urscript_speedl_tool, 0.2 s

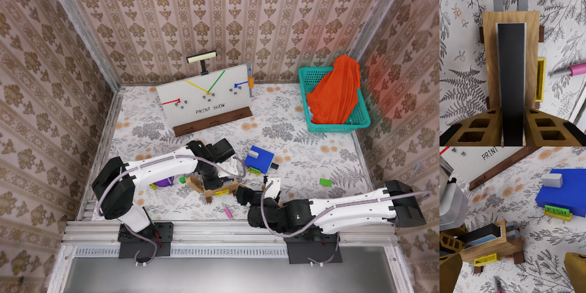R 96 815 292, -36 51 78, 89 44 12, 90. L -38 853 333, 16 99 3, 26 -1 -97, 16. Camera 949, -2 87 49, 100 3 0

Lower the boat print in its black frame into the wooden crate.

speedl(in_tool([0.000, 0.000, 0.000, 0.00, 0.00, 0.00]), a=5) # right
rq_move(4) # right
speedl(in_tool([-0.005, 0.000, 0.025, 0.00, 0.00, 0.00]), a=5) # left
rq_move(255) # left
